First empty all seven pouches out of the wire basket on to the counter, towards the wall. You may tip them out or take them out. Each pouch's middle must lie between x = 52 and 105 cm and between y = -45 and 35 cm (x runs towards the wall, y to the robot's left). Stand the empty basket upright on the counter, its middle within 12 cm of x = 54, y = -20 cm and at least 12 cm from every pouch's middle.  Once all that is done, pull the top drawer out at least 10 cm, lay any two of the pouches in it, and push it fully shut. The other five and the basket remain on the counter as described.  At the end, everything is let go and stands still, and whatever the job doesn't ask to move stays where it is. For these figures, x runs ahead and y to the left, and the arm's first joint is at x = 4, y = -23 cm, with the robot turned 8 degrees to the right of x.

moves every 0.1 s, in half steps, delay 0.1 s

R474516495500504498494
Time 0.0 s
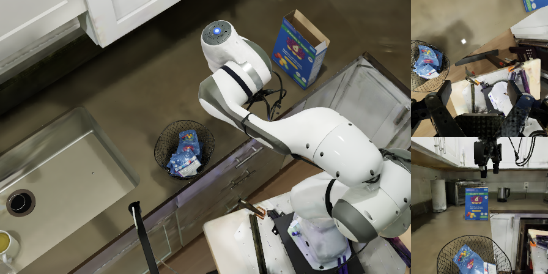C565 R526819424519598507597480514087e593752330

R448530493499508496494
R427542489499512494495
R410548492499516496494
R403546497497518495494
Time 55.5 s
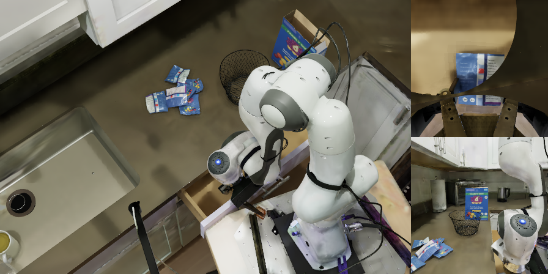C565 R535932402525595518574469560064e558764399

R487524516
R487518518504500503524
R487512518506500503524
R486508520506500503524
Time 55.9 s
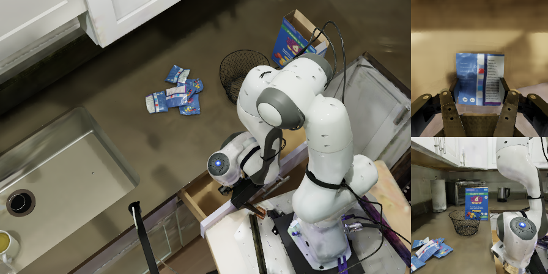C565 R534935402525595517574470560067e557766401

R489508518506500501517
R489508518506500501508
R489508514
R494506511
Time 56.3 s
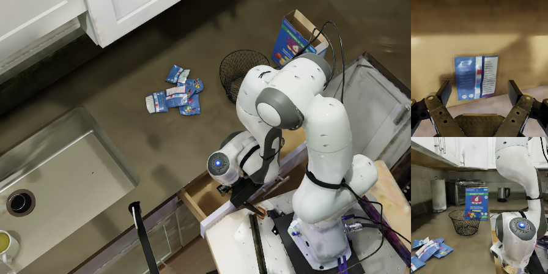C565 R533935404524595519574470560088e556766401

R497504506
R501502504
R504500503
R504498503
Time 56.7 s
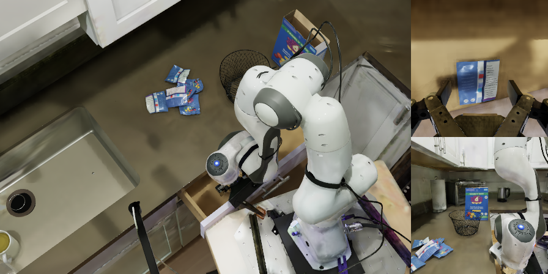C565 R532936404524595519574470560088e555767401

R504496503
R504496503
R502496502
hold
hold
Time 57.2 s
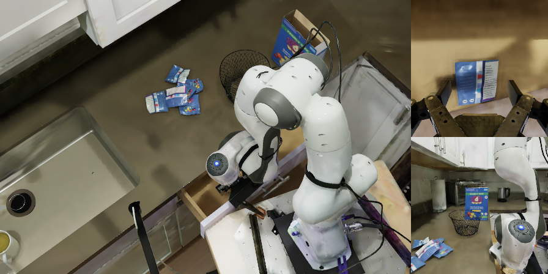C565 R533936404524595519574469560088e555767401

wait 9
R504500499
R505500497
R505500497
R492456488498500502500
R481410480495500503500
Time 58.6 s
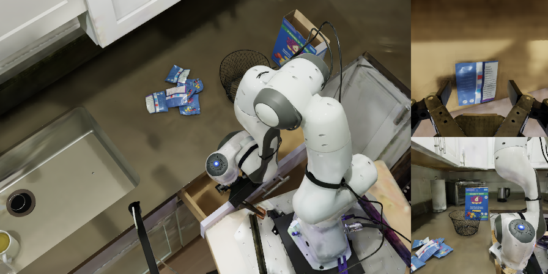C565 R532935404524595520574469560088e556766400

R472368475495500507500
R471340479498498510500
R477330482500496510500
R482328485502494513500
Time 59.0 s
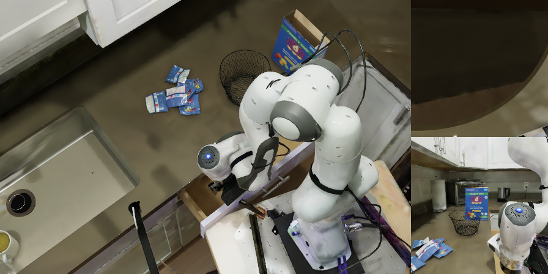C565 R525918398524596513576473559088e565755382

R482328487502492513500e645446241
R478322486504492511500e662472263
R480358488504492511500e635488321
R466366496504488513500
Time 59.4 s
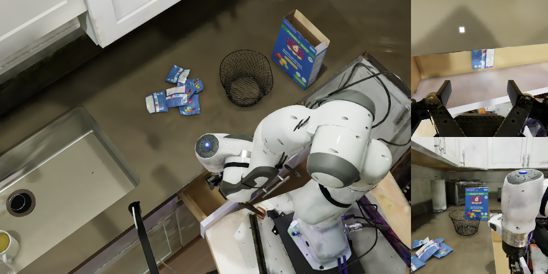C565 R523900396522597511577476559088e578748358

R464382508502486511500
R452410530497480508500
R435430547495474507500
R432452549493474505500
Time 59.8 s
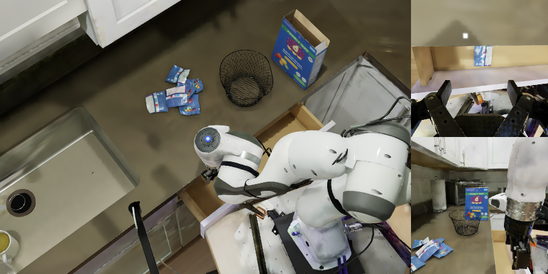C565 R517882397515598515572479566088e592748343

R429474558491472503500
R425486568489470502500
R419494581490468500500
R433502571492474501500
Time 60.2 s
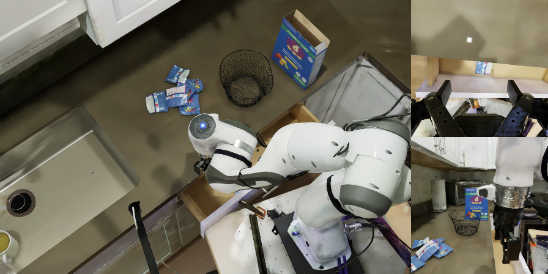C565 R509877403510598514563483576088e590747347

R429506579494472501500
R428508585496468501500
R422508594495466503500
R421510604495462503500
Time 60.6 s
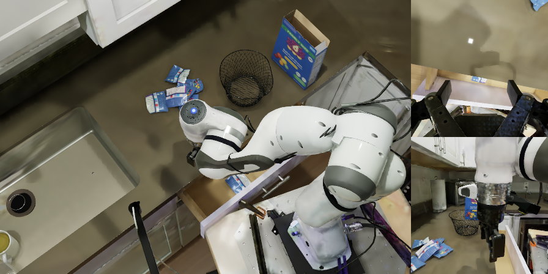C565 R502876411509599512551485584088e583747355

R424514610497460504500
R430518607497462504500
R436522610497460504500
R439522613499458504500
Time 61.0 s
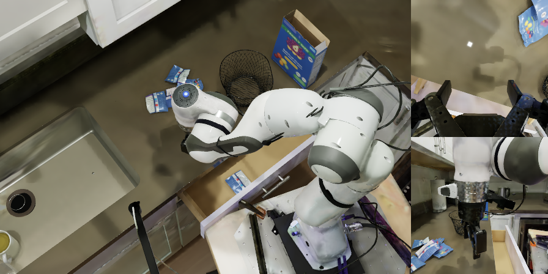C565 R495876421506599512537487592088e578747363

R444522608499462504500
R446522612502460502500
R445524616502458502500
R448522611502462502500
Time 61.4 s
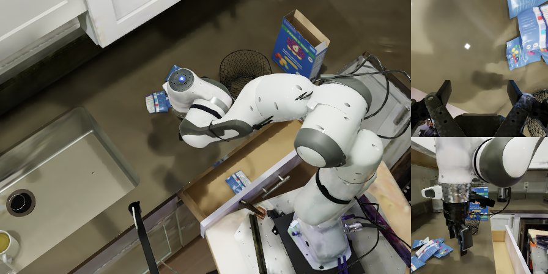C565 R489878434503599511516488598088e572750373

R449524615501462504500
R449524617501462504500
R451524615502464502500
R455524608504474503500
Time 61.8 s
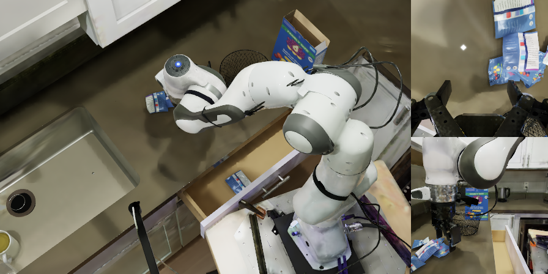C565 R485879445501599511500489599088e568752380

R459524596504484503500
R465522585504490501500
R470520576504494501500
R478516569
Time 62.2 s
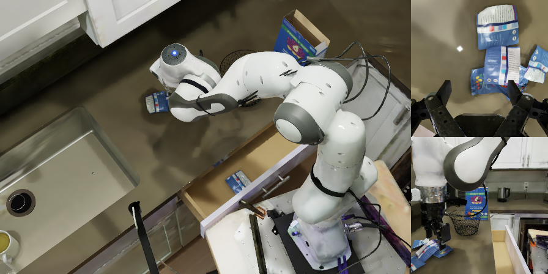C565 R479880454499599511492489599088e564756388

R483516562
R488514559
R490514555502496498500
R492514555
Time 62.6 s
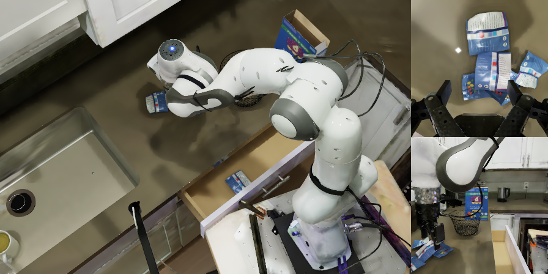C565 R477881458498599511492489599088e563757391

R492514555
R495514550
R496514544
R499514538
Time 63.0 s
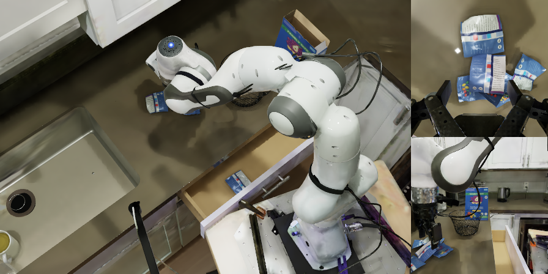C565 R476881461498599511491489599088e562758392

R502512537
R502512535
R502510535
R501510531
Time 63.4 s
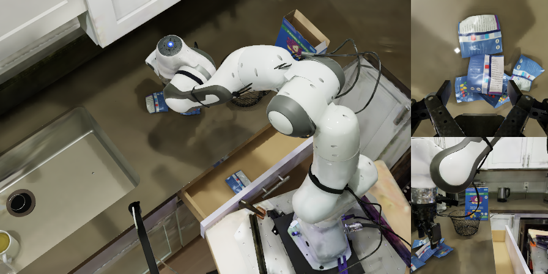C565 R476881462498599511491488599088e562759393

R500510520
R498506510
hold
R498498498
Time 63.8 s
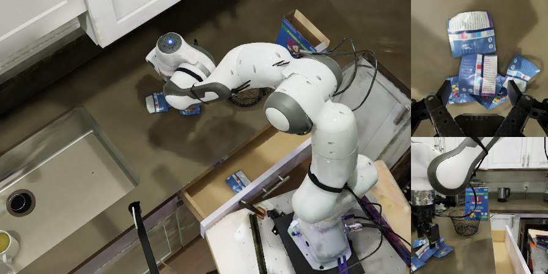C565 R476883465499599512490488599088e561761395

R501496496
R501496496
R501496494
R501496494
R501496494
R501496494
R501496496
R503496496
R503496496
R502498498
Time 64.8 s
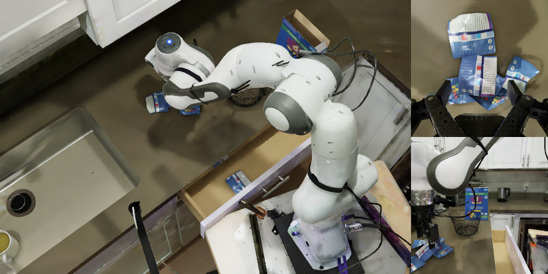C565 R476883465499599512490488599088e560761395

hold
R503502496
R503502496
R503502496
R503502496
R503522496
R505544495
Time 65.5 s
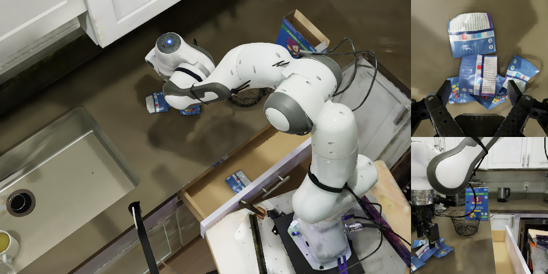C565 R476883465499599512490488599088e560761395

R502554498
R495560503
R490554510
R488546512
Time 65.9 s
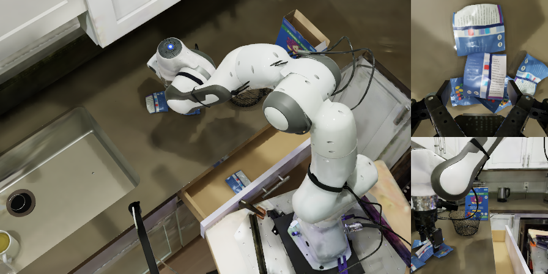C565 R478888463501599511489490599088e560761396

R487534514
R487524514503502505500
R485516514503502505460
R485512514503502505460
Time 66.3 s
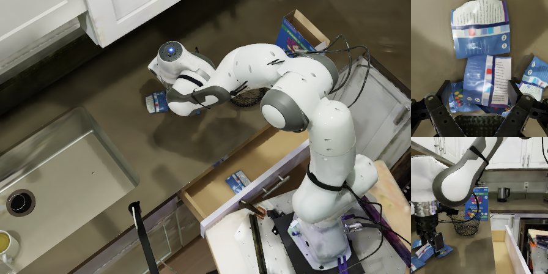C565 R478892463501599510489490599086e559763398

R485512514503502505460
R485512514503502505460
R488512512503502505460
R492512511502502502460
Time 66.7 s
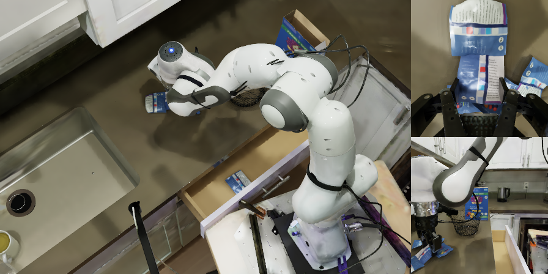C565 R478892464499599511489489599062e559763398

R495510507502500500460
R497508506500500500460
R497508504
R497508504
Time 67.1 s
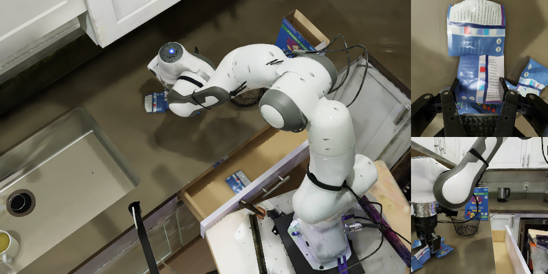C565 R477892464499599512489488599062e558763398

R497508504
R497508504
R497492504
R497476504
R497454504
R500436502
R502432498
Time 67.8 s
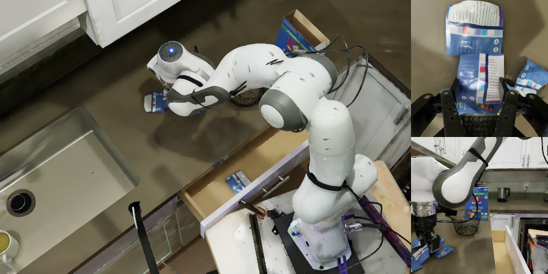C565 R476890466498599513490486599061e559763398

R508434491
R509448485
R511464484494498497490
R511474484494498497490
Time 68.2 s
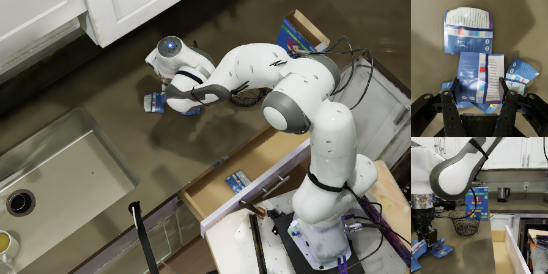C565 R475885467498599515491485598061e560761396

R511480484492498497490
R511480484492498497490
R511480484492498497490
R508480489
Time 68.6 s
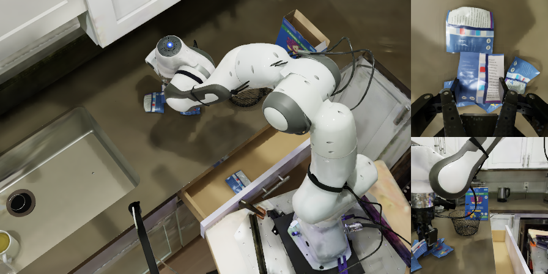C565 R476884466498599513491486599061e560761396

R507484495
R504490499
hold
hold
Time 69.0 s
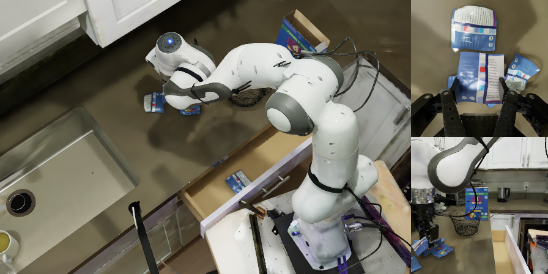C565 R477881465499599512490488599061e561760395

R500506500
R498506500
R498506500
R498506500
R498506500
R498504500
R498504500
hold
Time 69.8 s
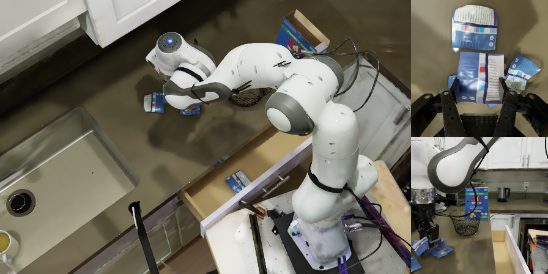C565 R477882464499599511489489599061e561760395

hold
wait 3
R506486477505516505490
R517472452508532510490
R527462430510546512490
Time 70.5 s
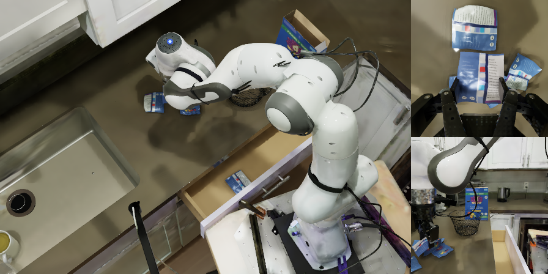C565 R476882463498599512495488599061e562759393

R538452411510552512490
R546454402508554510490
R550462401505556507490
R552474404501558504490
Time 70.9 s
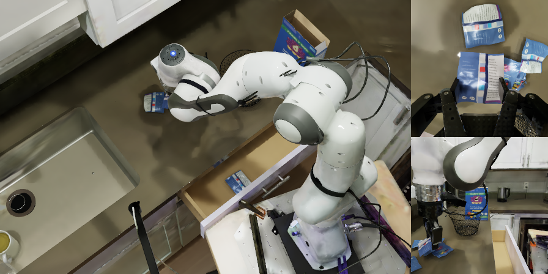C565 R479877451498599515520486597061e566754384

R551486405498558502490
R553492406496560501490
R553494406494560499490
R556494404494560497490
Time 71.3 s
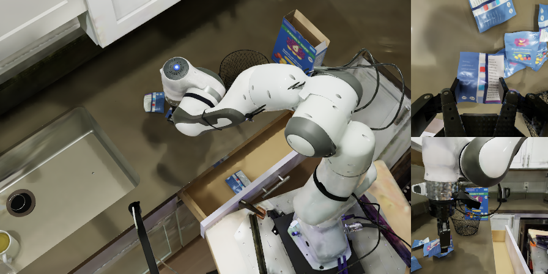C565 R483877440500599513544489589061e569751377

R556492404494558497490
R560490403495552495490
R564490404497548493490
R556490427501534494490
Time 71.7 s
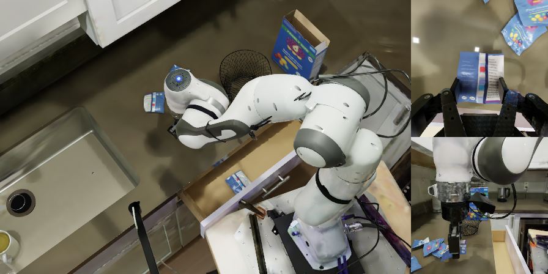C565 R489877425504600507568492573061e573749369

R561490430503526494490
R570492427505522493490
R572494427506518491490
R577494422508514491490
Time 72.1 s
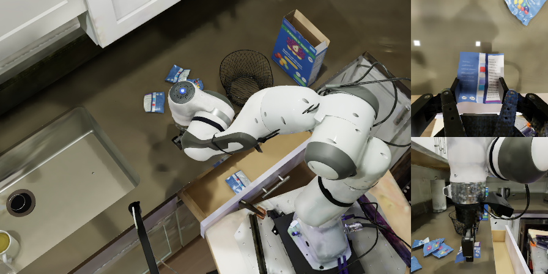C565 R496877415508599507575490566061e578747362

R581492421510510490490
R585492420512508490490
R572490440510506492490
R572492440511506494490
